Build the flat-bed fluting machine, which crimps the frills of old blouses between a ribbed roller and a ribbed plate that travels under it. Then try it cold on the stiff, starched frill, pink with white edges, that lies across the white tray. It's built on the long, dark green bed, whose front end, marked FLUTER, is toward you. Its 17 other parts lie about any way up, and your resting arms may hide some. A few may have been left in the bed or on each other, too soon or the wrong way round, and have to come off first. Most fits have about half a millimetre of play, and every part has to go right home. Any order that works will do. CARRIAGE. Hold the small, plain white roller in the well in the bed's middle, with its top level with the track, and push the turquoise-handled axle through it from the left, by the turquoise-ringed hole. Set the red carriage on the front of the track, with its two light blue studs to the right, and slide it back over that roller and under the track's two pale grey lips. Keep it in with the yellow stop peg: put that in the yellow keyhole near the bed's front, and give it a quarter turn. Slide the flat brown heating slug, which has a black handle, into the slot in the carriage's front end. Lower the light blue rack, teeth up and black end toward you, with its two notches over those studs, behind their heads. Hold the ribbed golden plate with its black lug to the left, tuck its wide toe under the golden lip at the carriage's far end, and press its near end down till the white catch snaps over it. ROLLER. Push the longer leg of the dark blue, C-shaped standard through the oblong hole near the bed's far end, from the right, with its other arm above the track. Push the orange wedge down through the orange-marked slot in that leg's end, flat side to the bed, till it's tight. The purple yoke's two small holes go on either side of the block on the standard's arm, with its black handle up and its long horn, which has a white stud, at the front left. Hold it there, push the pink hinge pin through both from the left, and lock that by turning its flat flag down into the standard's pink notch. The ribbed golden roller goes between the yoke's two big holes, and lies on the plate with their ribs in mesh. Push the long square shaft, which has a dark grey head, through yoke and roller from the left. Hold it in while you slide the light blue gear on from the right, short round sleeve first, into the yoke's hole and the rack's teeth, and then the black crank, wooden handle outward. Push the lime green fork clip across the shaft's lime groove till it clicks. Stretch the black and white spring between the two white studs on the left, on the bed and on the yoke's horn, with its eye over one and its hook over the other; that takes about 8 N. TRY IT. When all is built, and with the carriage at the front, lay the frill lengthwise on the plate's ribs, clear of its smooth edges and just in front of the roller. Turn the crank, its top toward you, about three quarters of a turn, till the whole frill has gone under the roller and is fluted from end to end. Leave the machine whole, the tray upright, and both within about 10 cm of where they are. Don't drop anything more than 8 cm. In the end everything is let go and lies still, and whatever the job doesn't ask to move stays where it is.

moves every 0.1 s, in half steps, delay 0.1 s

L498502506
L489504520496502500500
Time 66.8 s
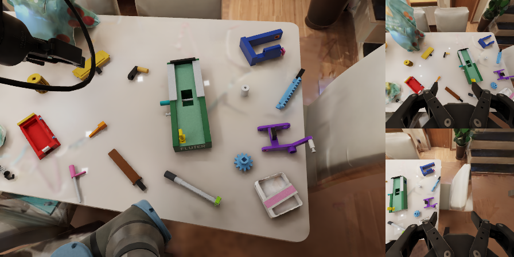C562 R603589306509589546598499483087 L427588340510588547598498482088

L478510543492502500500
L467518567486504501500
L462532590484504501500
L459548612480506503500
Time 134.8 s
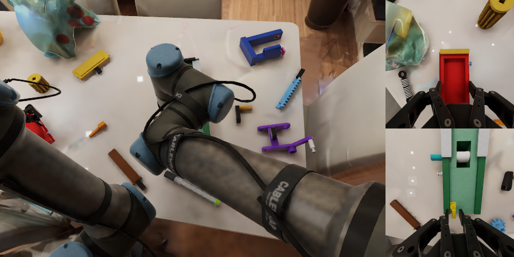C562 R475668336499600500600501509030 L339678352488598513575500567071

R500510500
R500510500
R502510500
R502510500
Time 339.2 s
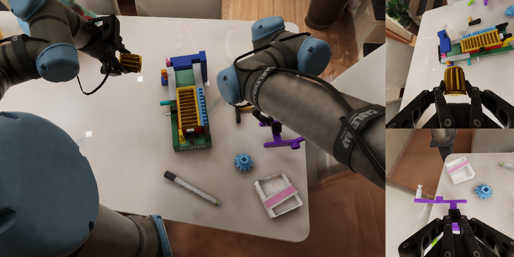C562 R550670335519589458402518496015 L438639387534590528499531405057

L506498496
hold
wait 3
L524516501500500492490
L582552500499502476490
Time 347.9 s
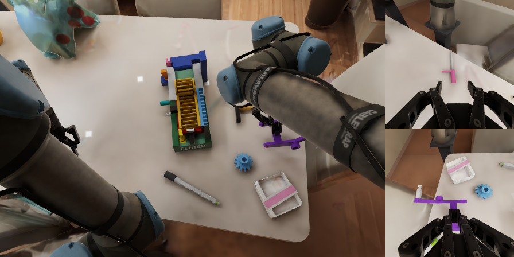C562 R550670335519589458402518496015 L379679322514582444408490463070

hold
L502510492500496500467
L505518484500490500467
L505516486500492500467
L503514488500494500482
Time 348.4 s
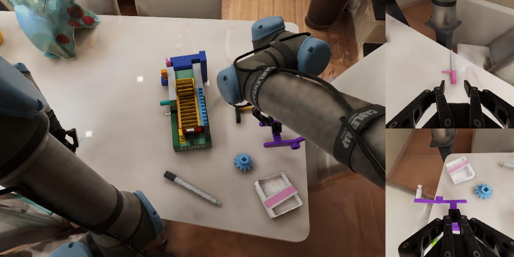C562 R550670335519589458402518496015 L379680320515582445408490461054

L503516488
L505522484
L505522486
L505520486
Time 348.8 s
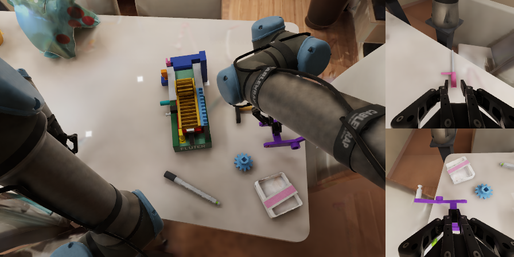C562 R550670335519589458402518496015 L379684318516582445409490459036

L505520486
L504514490
L502506496
hold
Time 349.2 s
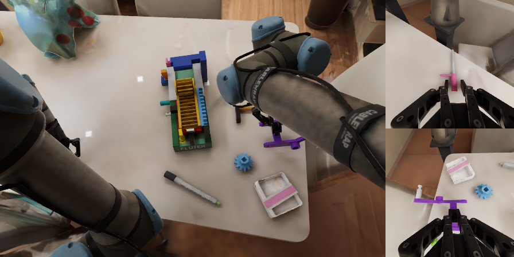C562 R550670335519589458402518496015 L380686316516582445409490459036

L500500500500500500464
L500500500500500500464
L500500500500500500464
L500500500500500500479
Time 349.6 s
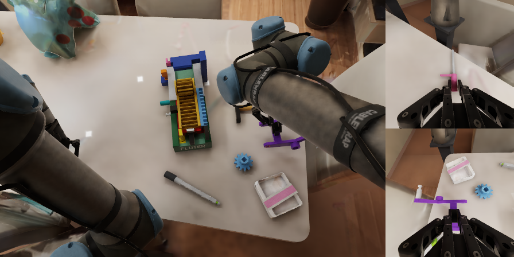C562 R550670335519589458402518496015 L380687316516582445409490459018

L500500500500500500484
L500500500500500500484
L500500500500500500484
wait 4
L500488500
L500476500
L500466500
L498464500
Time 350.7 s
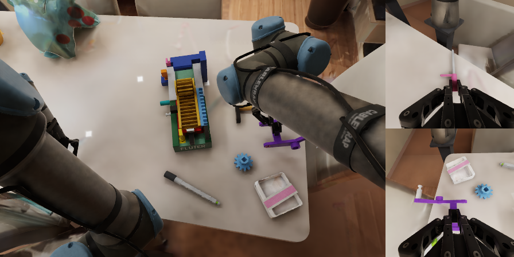C562 R550670335519589458402518496015 L380684316516582445409490459016

L498464500
L498466500
L500480500
L500490502
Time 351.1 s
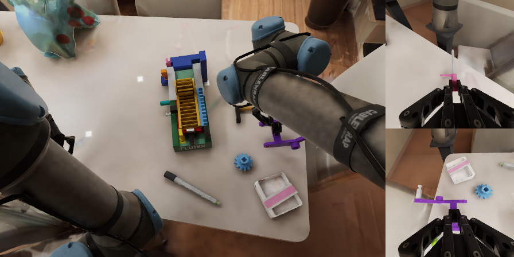C562 R550670335519589458402518496015 L380678316516582445409490459016

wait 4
R496498504500502500490
R485494513504508500490
R471486529508516498490
R454480544512526497490
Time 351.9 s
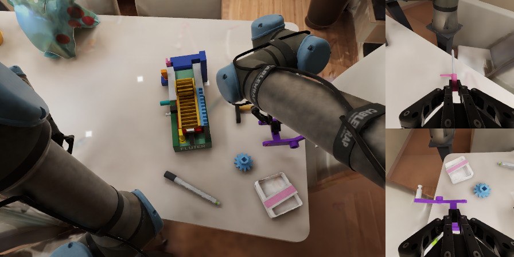C562 R548669336517590459402519499015 L380678316516582445409490459016

R439472555514534497490
R427466563516540497490
R419458570518546497490
R411452574520550499490
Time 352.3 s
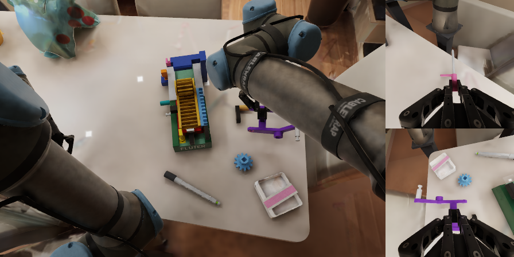C562 R539664344512592464404519518015 L380678316516582445409490459016

R405448576518554501490
R401444574518556501490
R399440574516556503490
R401438566514556503490
